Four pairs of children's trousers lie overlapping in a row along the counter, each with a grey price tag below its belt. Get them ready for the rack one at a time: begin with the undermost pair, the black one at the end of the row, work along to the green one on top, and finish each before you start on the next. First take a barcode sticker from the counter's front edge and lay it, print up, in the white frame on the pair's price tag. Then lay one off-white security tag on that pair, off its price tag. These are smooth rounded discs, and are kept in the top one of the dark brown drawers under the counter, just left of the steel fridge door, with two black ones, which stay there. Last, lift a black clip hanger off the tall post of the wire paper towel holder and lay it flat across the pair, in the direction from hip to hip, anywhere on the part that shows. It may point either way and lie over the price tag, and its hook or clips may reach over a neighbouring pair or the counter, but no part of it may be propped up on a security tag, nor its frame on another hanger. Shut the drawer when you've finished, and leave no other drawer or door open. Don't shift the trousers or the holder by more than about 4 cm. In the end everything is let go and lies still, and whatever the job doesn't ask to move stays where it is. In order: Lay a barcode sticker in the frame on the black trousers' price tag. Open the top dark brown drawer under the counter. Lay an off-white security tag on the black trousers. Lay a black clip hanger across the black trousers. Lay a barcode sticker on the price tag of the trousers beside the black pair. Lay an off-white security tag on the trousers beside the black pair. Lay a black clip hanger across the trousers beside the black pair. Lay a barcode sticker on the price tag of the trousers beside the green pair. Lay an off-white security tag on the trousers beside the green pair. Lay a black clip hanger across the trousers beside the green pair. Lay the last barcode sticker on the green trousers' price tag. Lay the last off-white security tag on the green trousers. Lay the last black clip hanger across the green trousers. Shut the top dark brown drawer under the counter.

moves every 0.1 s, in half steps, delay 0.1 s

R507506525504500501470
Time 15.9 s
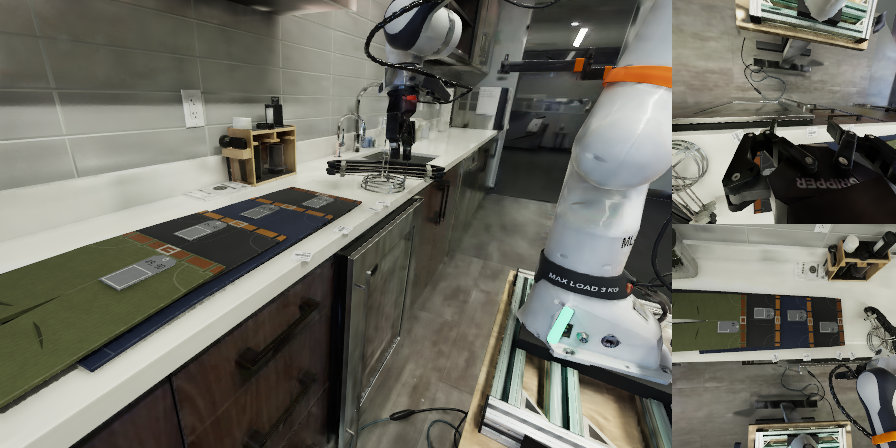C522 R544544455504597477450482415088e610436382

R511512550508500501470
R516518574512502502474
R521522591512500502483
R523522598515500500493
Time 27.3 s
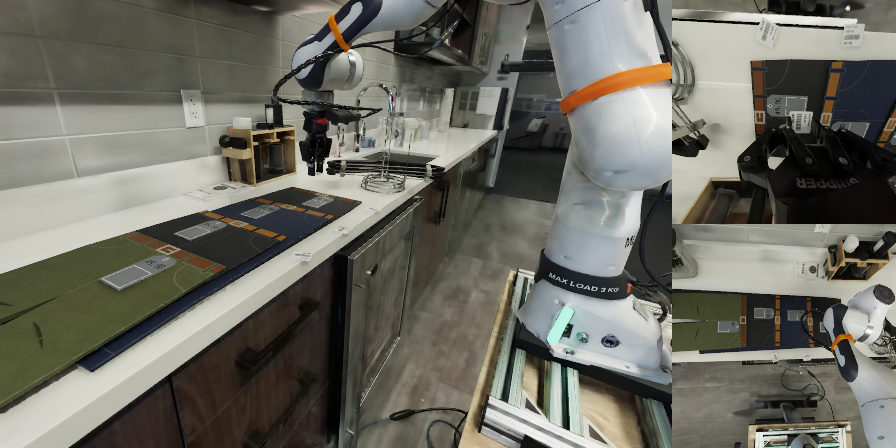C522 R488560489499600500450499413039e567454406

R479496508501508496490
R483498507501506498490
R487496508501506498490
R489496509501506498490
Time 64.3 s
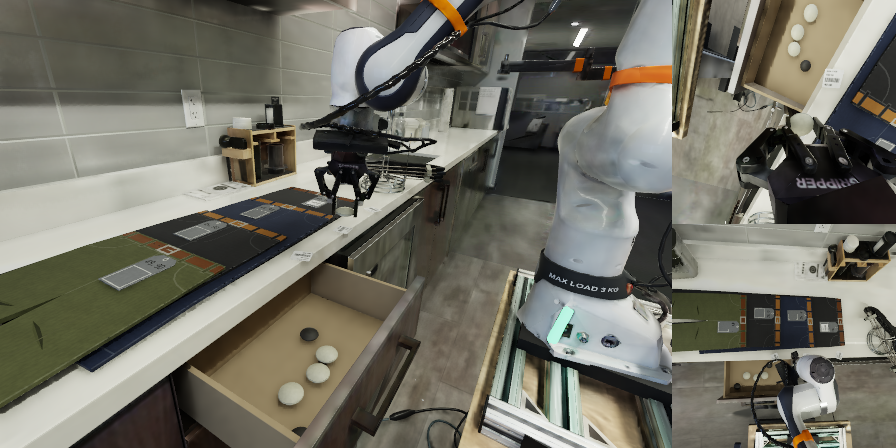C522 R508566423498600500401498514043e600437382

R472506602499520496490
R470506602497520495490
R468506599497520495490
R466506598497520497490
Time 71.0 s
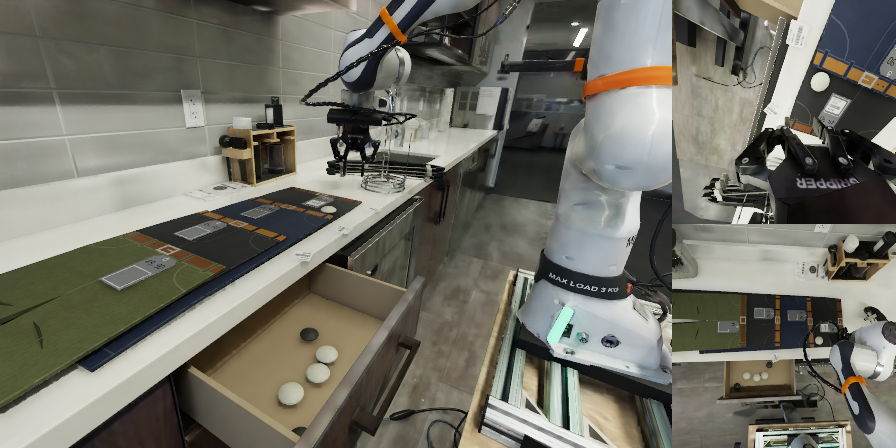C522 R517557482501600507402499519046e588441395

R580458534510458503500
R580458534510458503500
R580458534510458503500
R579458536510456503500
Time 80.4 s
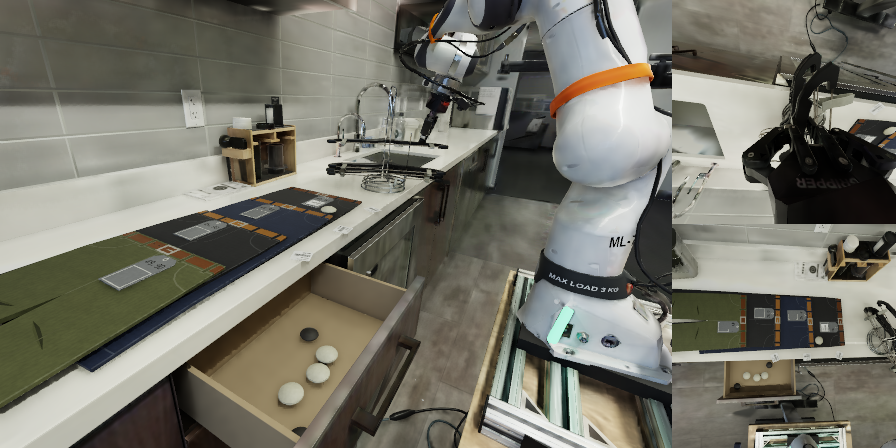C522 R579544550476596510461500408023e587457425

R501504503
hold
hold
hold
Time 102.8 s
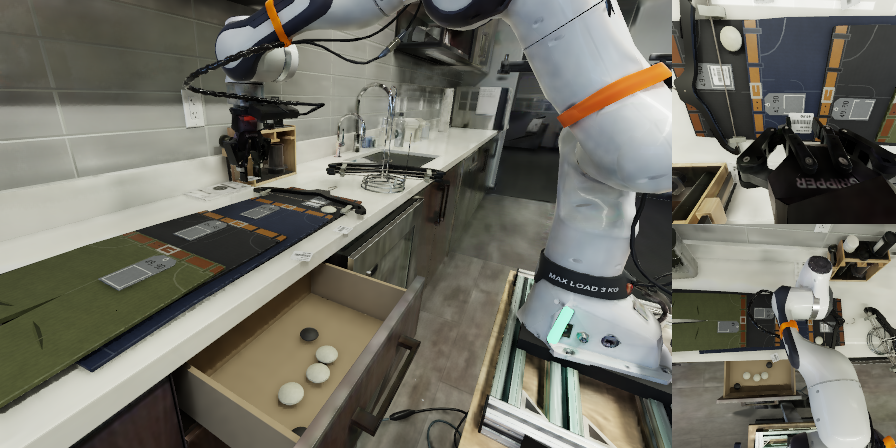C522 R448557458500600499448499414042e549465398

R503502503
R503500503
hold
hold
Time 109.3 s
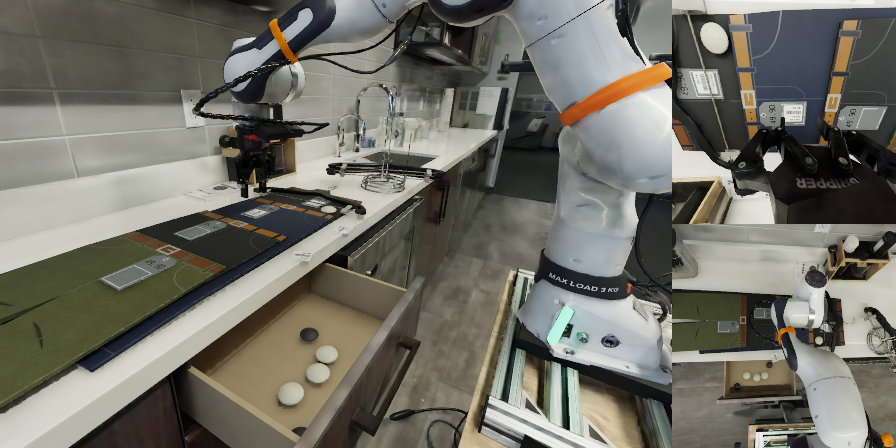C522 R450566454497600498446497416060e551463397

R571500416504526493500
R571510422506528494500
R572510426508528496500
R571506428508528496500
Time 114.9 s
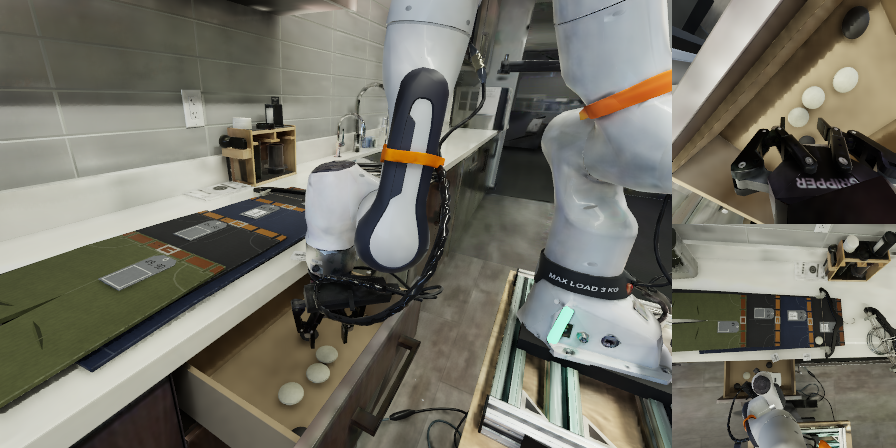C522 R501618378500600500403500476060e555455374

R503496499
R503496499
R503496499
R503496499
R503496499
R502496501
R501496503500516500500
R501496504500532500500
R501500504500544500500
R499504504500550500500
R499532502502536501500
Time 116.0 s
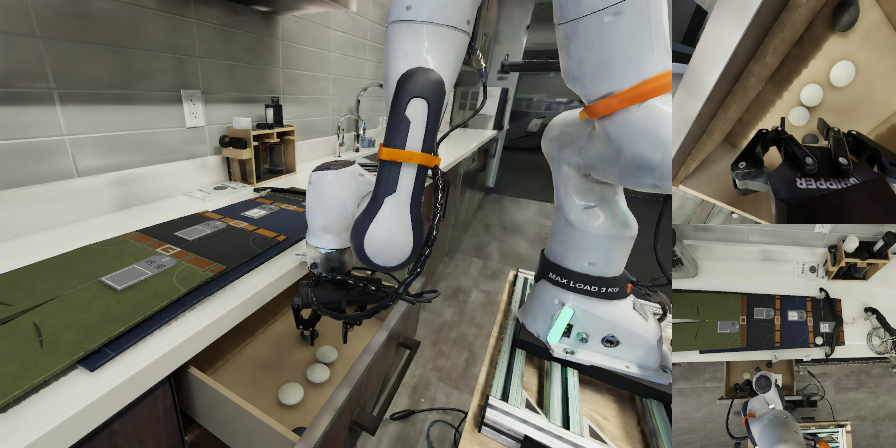C522 R501618379500600499401500490060e554456374

R497560501502522501500
R498566499503512499500
R498566499503508499500
R492550498501506498500
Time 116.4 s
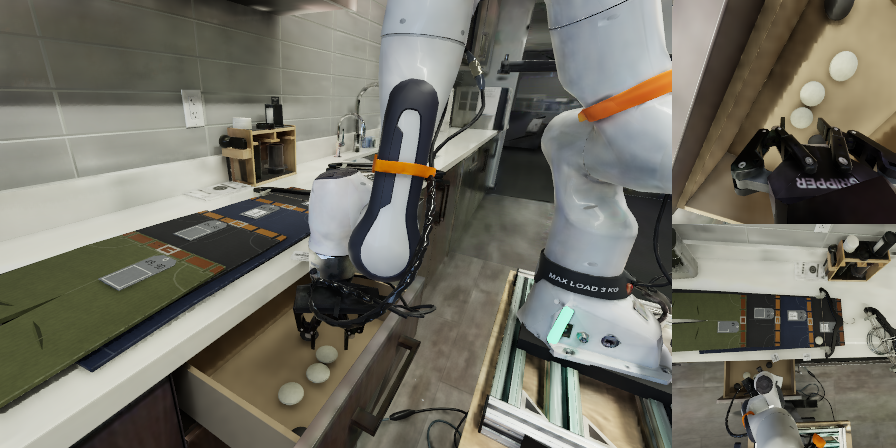C522 R502623379500600500400500500060e552458374

R490532499500506500500
R490520499
R490512499
R492510499
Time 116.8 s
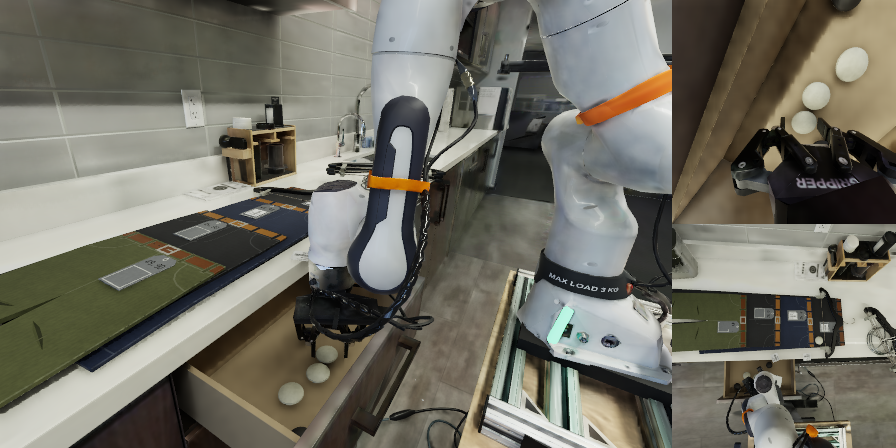C522 R502627379500600500400500500060e548462373

R494510500
R494510498500504500470
R498510499501502498470
R498506499501502498474
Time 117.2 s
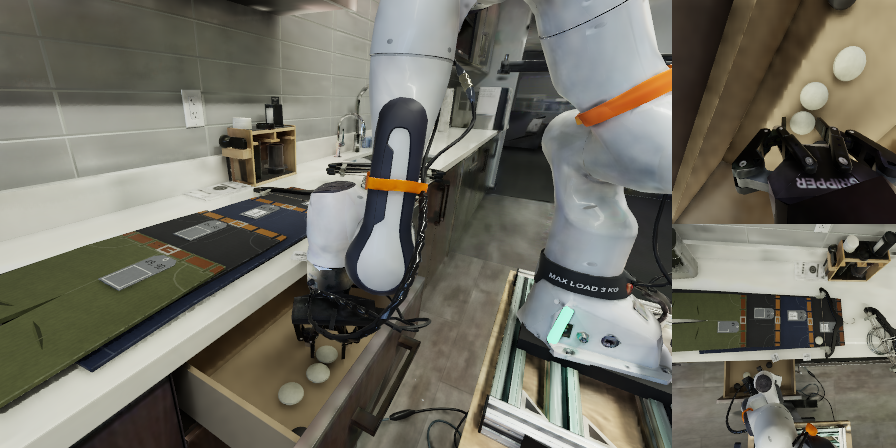C522 R501627379500600500400500502052e548462374

R500504500500500500483
R500502500500500500487
R500502500500498500487
R500502500500498500487
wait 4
R503462499
R508420496
R521382488
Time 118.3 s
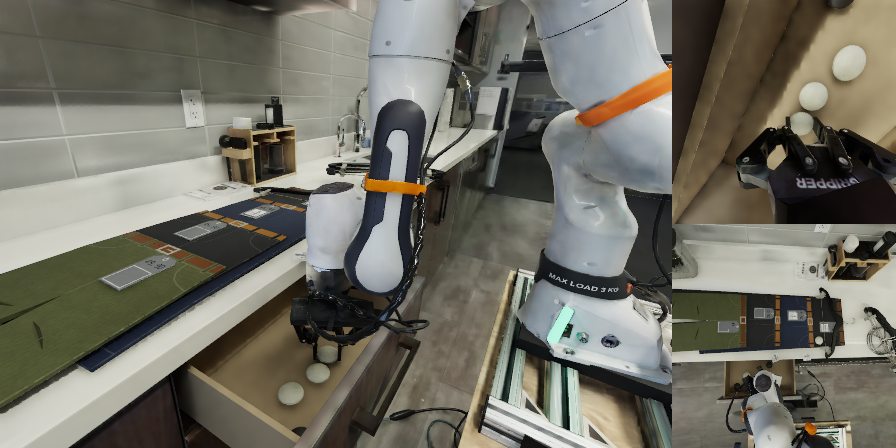C522 R500627379499600500400499503043e549461373

R542352480
R552332477
R553366479
R552366483
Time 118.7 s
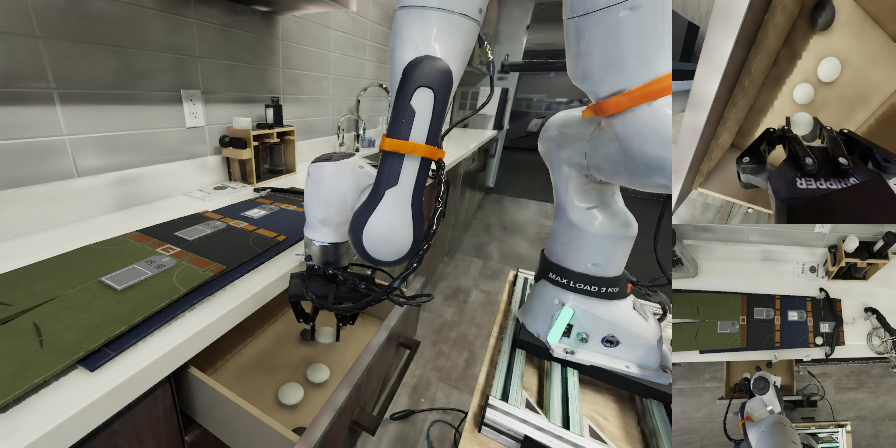C522 R500612378499600501400499501043e559452372

R547366490
R542354492
R535342494
R535336496
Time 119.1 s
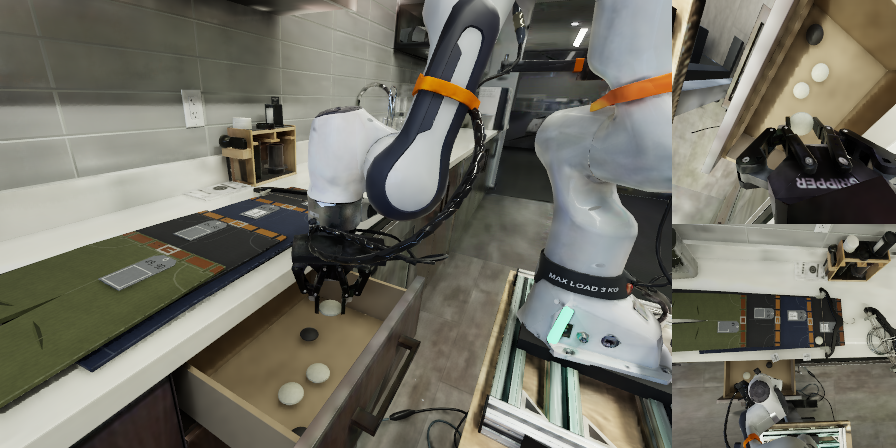C522 R501595377499600502400499501043e576443374

R530340510
R528346526
R526390525
R524430518
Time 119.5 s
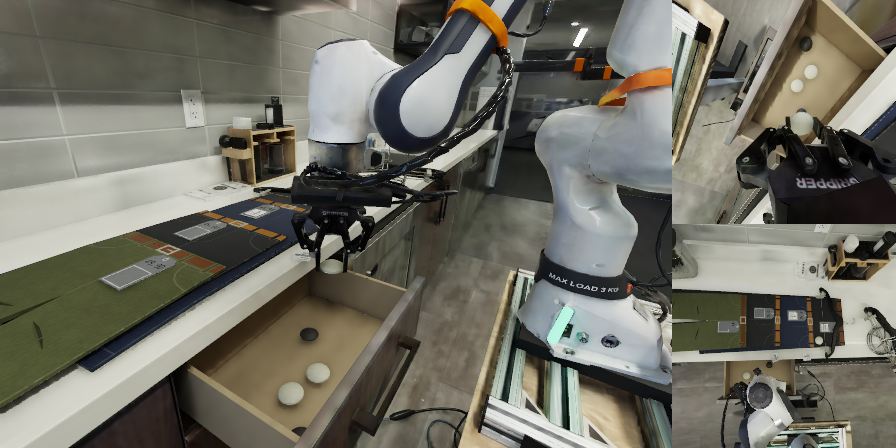C522 R501574379499600501400499501043e595437379

R523466505
R523488499
R524494497
R522494497
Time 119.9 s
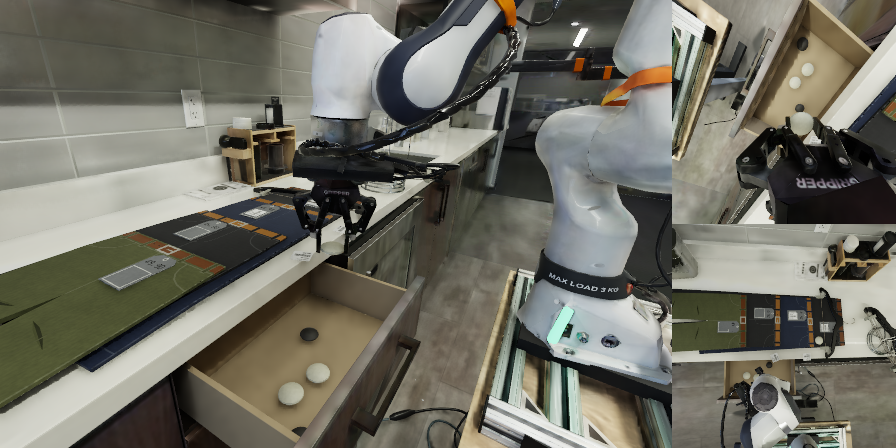C522 R502569381498600500400498502043e601437381

R520492498
R514492496
R510492495
R508496494
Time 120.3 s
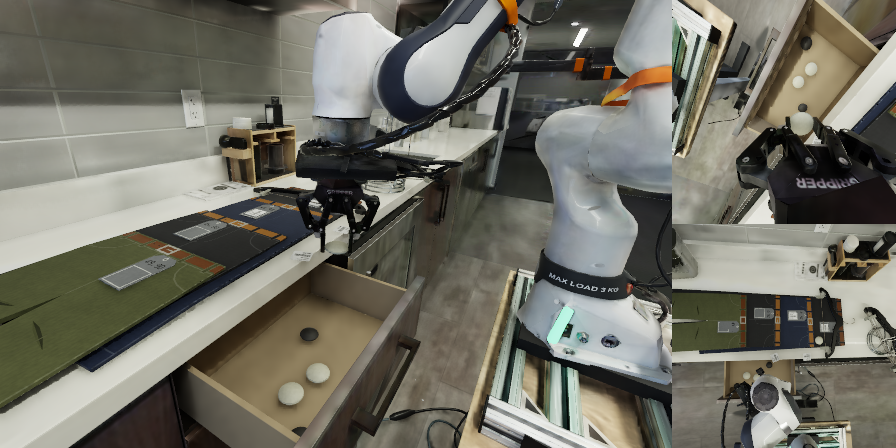C522 R503568381500600500400500502043e602437382

R504498495
hold
hold
hold
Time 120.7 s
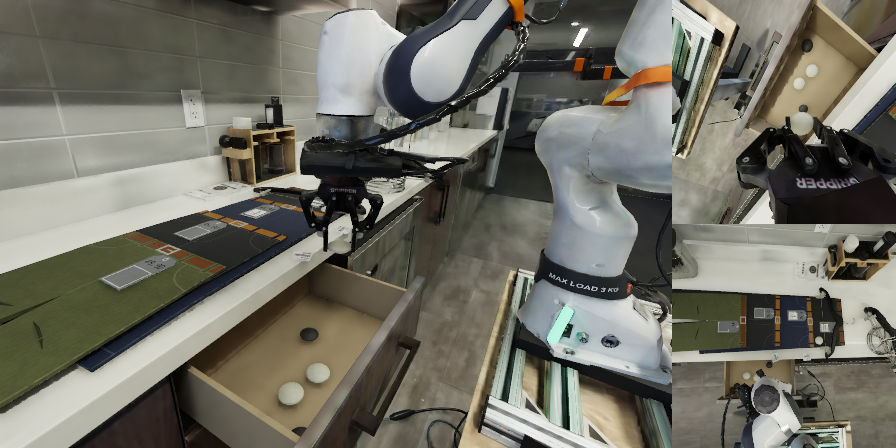C522 R505568381500600500400500502043e604437382

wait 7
R489500528500490500490
R480500555500480500490
R473498579500470500490
R466496592503466499490
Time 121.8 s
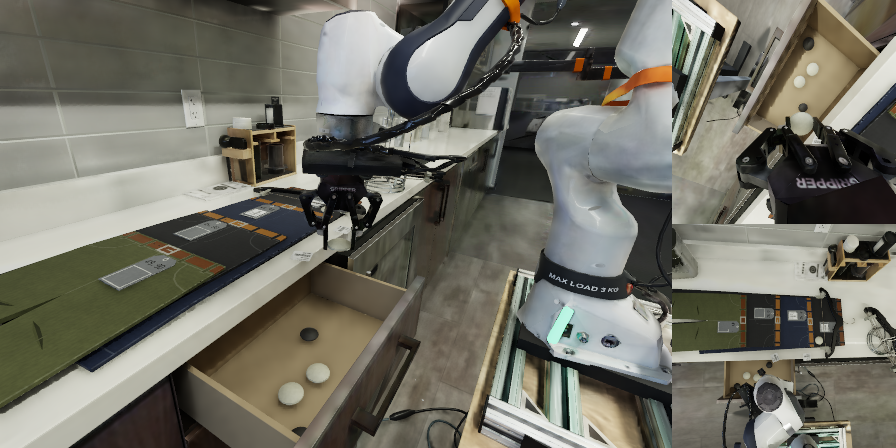C522 R504568384500600499400500497043e603437383

R463496597503462499490
R463496597503460499490
R463498595501460498490
R465498596501460496490
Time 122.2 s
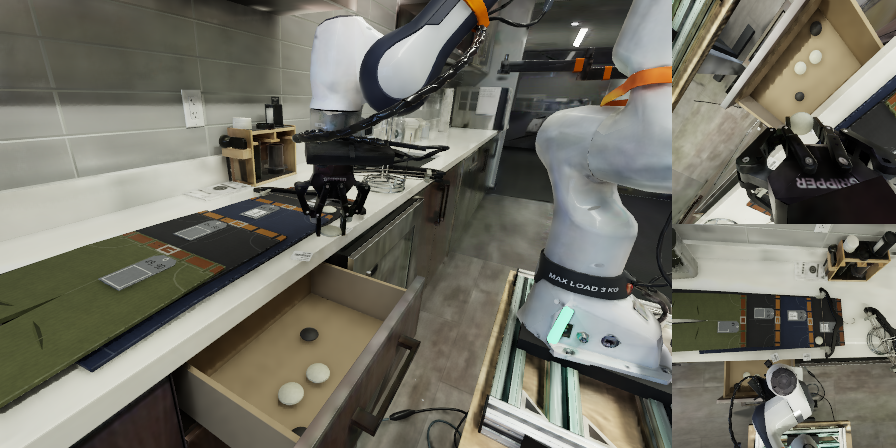C522 R500567398499600500402499480043e600437384

R465498592499462496490
R463498589499462497490
R461498588497462497490
R463498589497462497490
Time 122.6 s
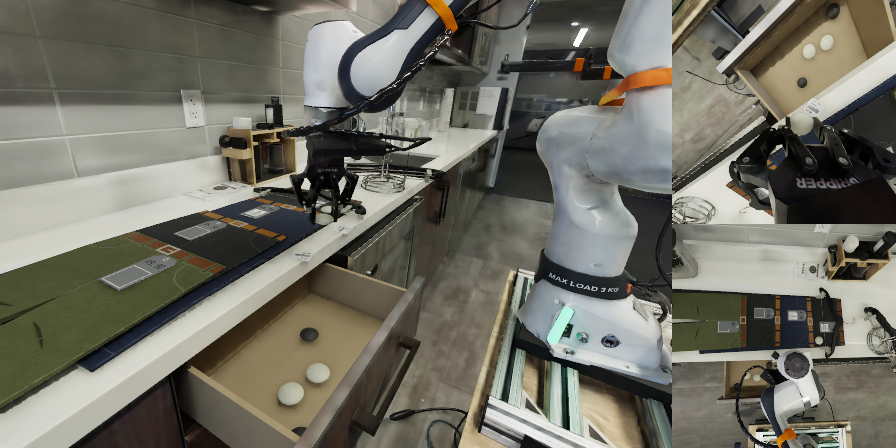C522 R496566412499600502407499463043e594438384

R463498589497462497490
R461500588497462497490
R461500588497462497490
R459500588497460497490
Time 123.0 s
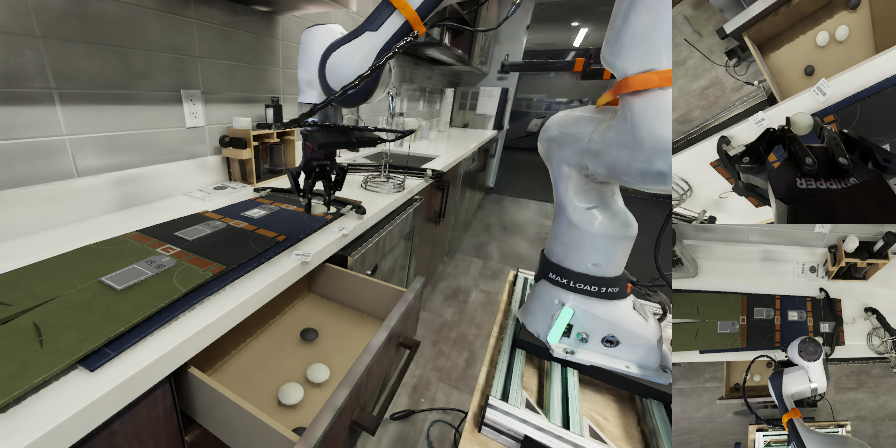C522 R492565425499600502416500446043e588439384

R459500590497460497490
R459500590496462499490
R459502590496462499490
R458502592496462499490
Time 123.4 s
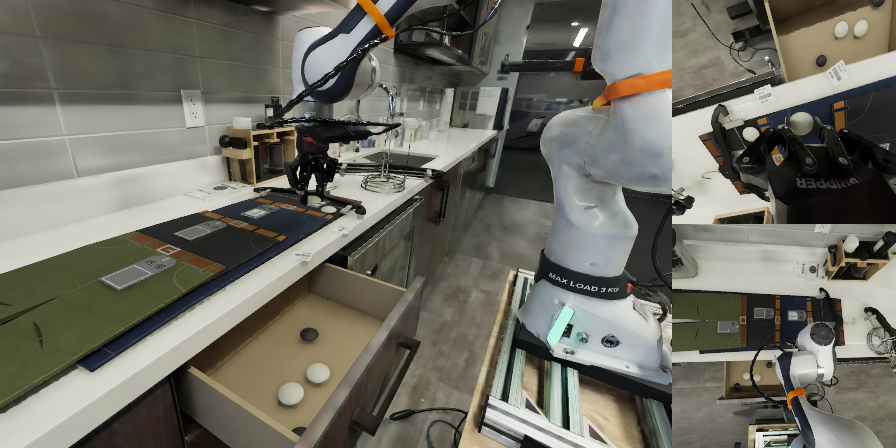C522 R488564438499600502427501432043e580442385

R459506590496460499490
R457512589496458499490
R460538571496466499490
R463562556496474499490
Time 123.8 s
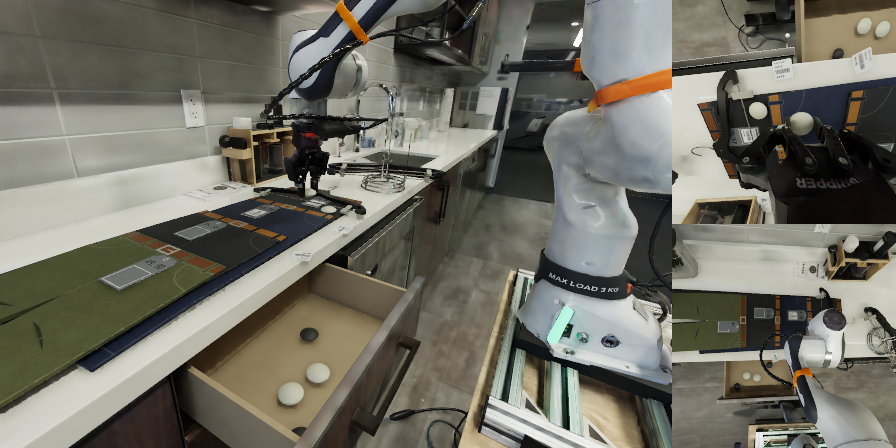C522 R485564452500600502440502420043e572445387

R471586531494484498490
R474598515496490501490
R474584509497494503490
R477564507496496505490
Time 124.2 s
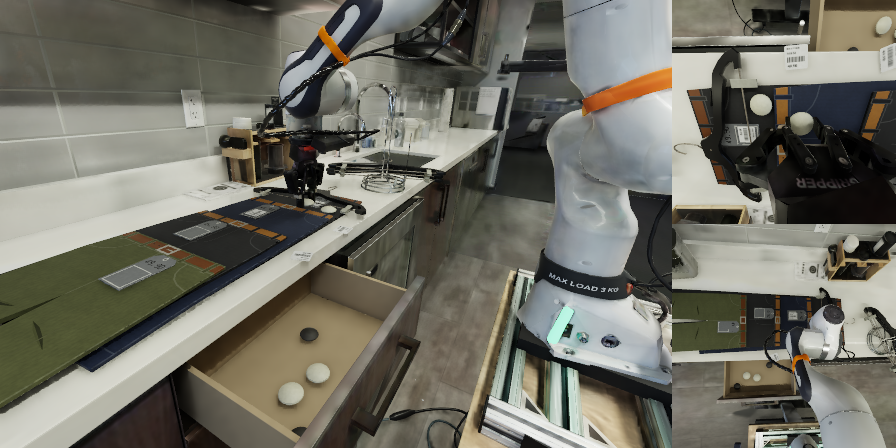C522 R484574456502600501446502416043e564450389

R477536505496496505490
R479516508498496508490
R479506506498496508490
R482504505498498508490
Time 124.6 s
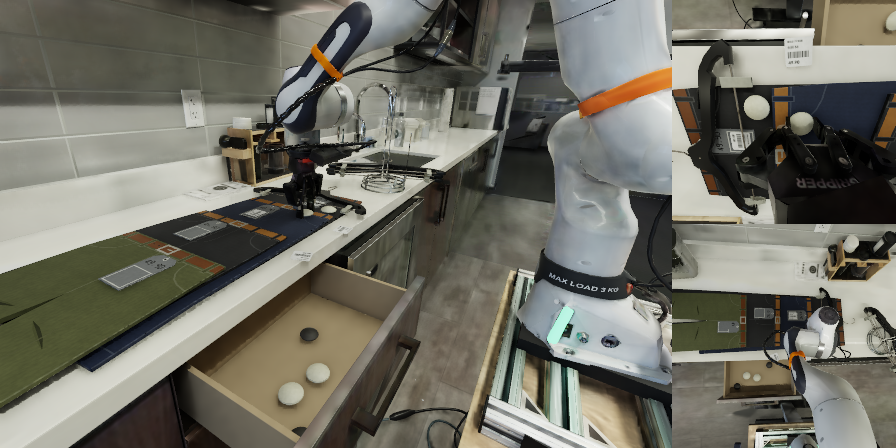C522 R483580456503600501447503415043e560453390

R482506503496498507490
R482506503496498507490
R486506504498498506514
R490506505499498504514
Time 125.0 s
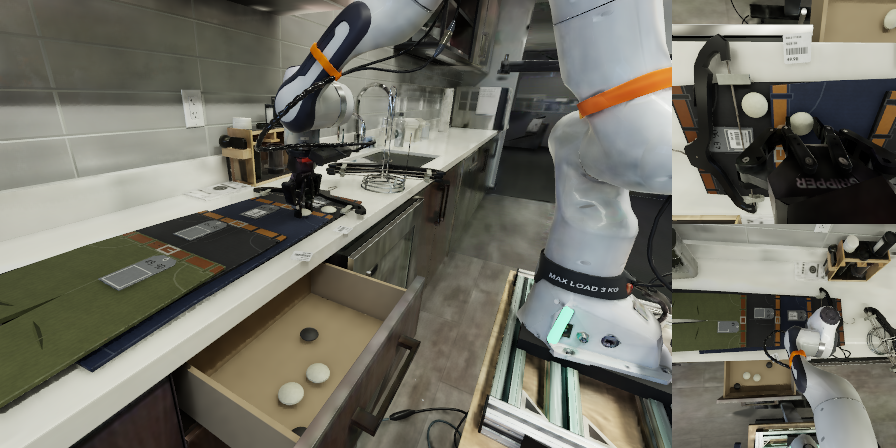C522 R482580456501600500447501415043e560453390

R495506503499498502514
R498504499500500500506
hold
hold
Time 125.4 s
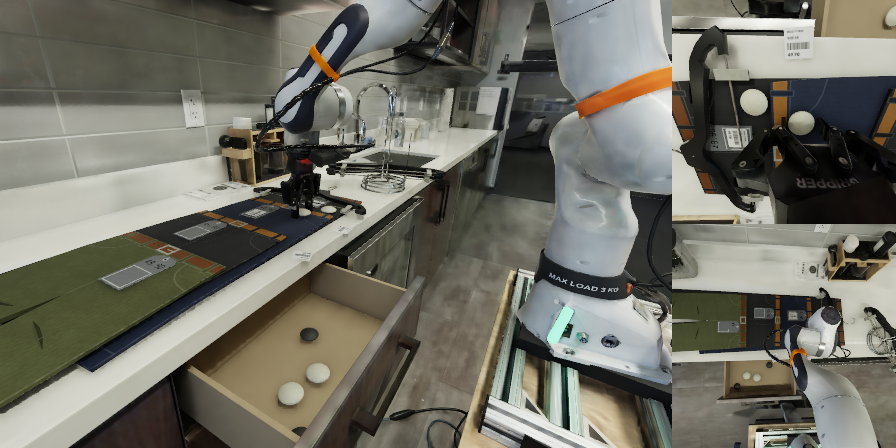C522 R481581457500600500448500415057e559454391

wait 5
R502466501
R502432501
R510402509
R523382514
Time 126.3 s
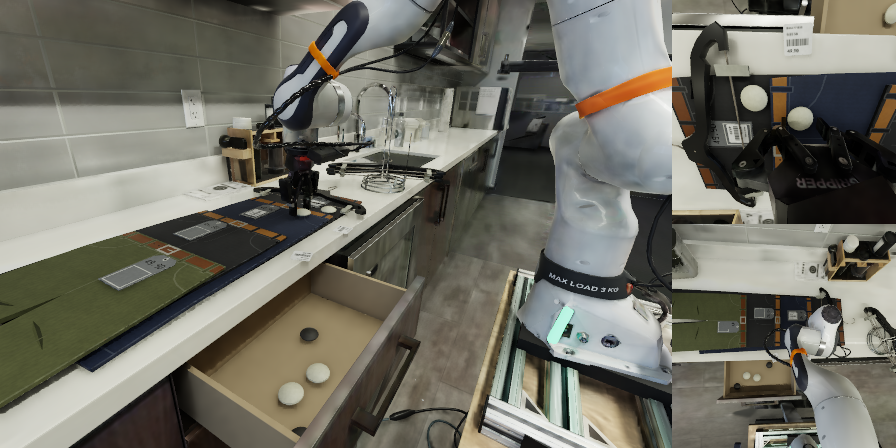C522 R479578458499600501448500414057e560453391

R528406511
R528440503
R527474496500500494500
R523494495501500492500
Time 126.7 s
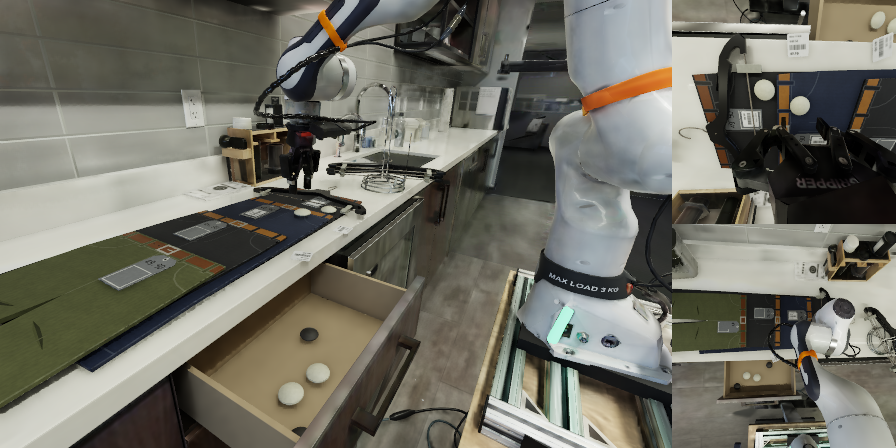C522 R479565460497600500448498415057e566449391

R523500495501500492500
R523500495501500492500
R518498495
R512496495
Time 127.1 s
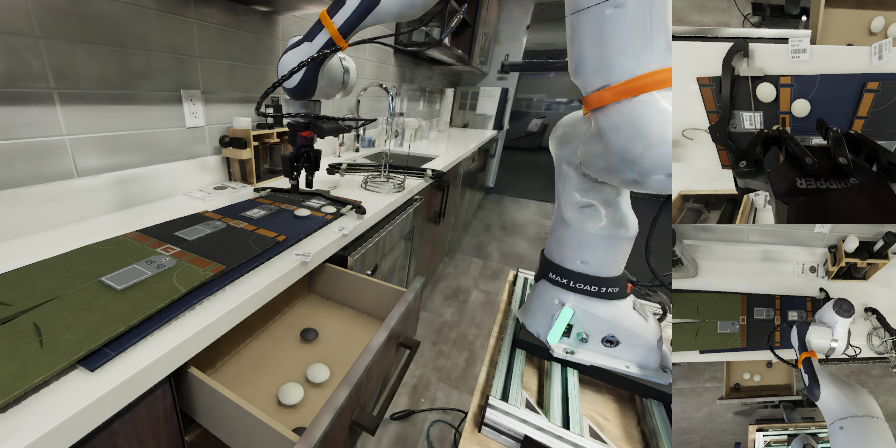C522 R481565460499600500448500414057e566449391

R508496496
R506496495
R503496497
R503496497
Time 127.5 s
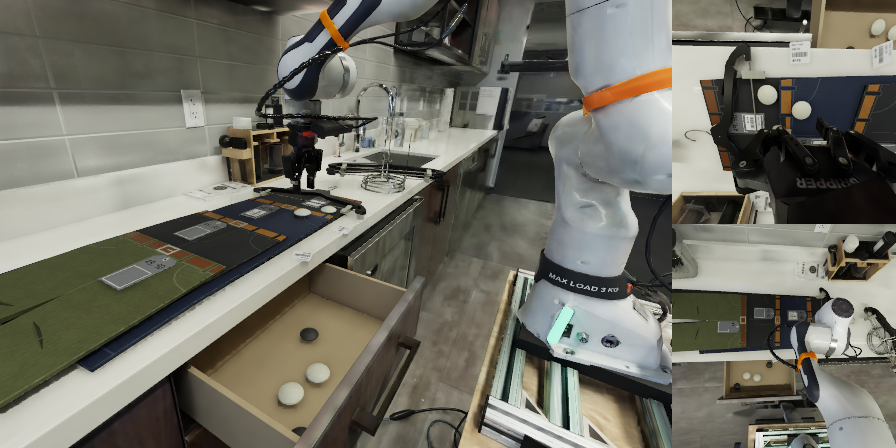C522 R482565460501600500448501414057e566449390

hold
hold
hold
hold
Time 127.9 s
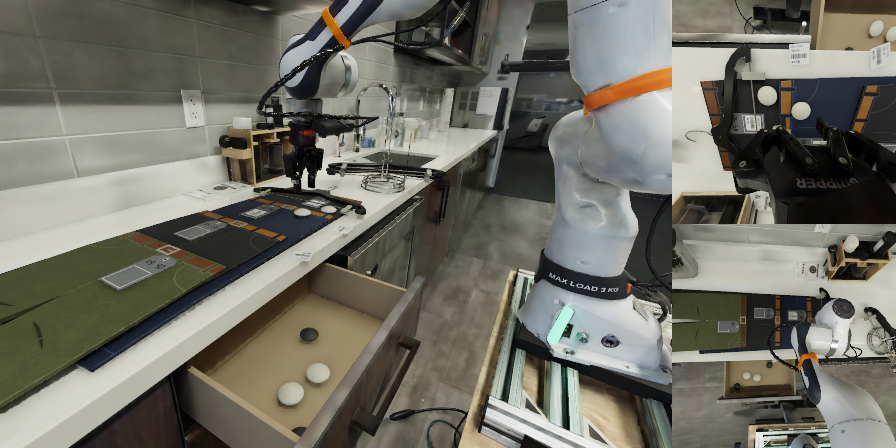C522 R482564459500600500448500415057e567448390

hold
hold
R522494516501500503489
R547486530503498505489
R568478543502498507492
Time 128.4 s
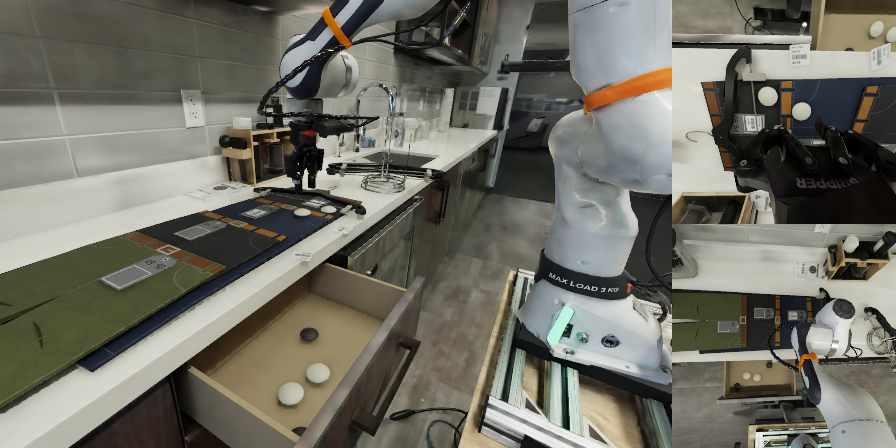C522 R484564460501600500448501415050e568448390

R579470548503496509500
R581468549505494512500
R582468547504492514500
R578470544504492514500
